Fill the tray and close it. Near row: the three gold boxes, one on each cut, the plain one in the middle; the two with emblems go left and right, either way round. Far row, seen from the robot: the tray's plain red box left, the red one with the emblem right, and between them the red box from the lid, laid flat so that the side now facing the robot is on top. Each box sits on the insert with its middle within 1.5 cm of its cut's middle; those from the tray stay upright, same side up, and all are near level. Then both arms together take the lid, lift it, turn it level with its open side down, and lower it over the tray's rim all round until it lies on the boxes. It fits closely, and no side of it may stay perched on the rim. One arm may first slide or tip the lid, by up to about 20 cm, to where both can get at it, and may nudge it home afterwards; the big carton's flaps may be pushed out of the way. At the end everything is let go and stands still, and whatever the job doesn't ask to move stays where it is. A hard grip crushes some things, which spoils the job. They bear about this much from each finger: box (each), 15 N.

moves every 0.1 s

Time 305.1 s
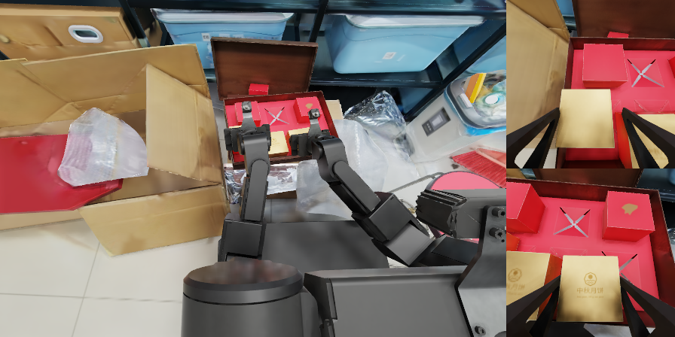C567 R543665347479576562597507524081e608649269 L495657347484574566598505518093e485654246

R500499500500500500495 L493509499
L493509500
L493509500
L493509500
L493509500
L493509499
L493509500
L493509500
L493509500
L493509500
L493509500
L493509500
L493509500
L493509500
L493509500
L493509499
L493509500
L496498498
L498487497
L502476497
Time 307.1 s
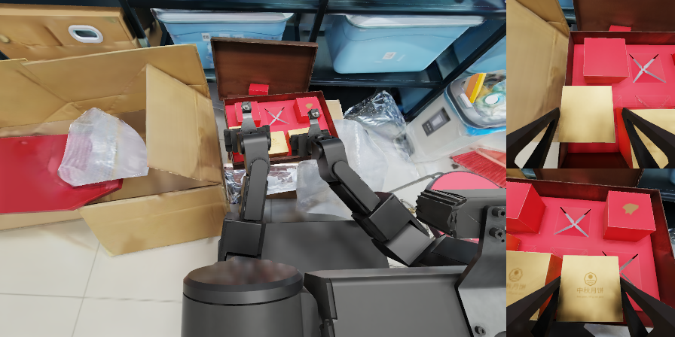C567 R543665347479576562597507524080e608649269 L494657345483578561598507519093e485654247

L503466500
L505468505505501500500
L504478508506501500500
L503489506503501500500
L503492505
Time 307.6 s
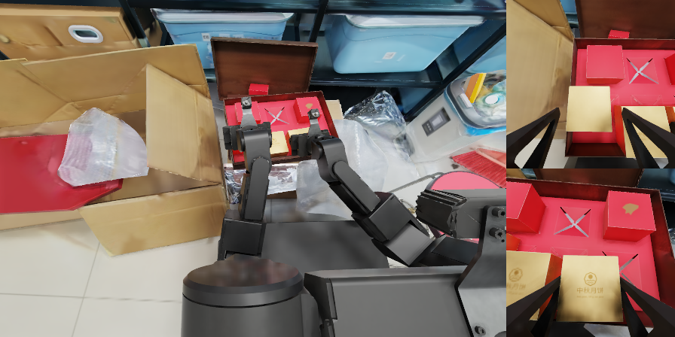C567 R543665347479576562597507524080e608649269 L495651344483577562598507519093e485653249

L503491505
L503491505
L503492504
L502495502
L501498501
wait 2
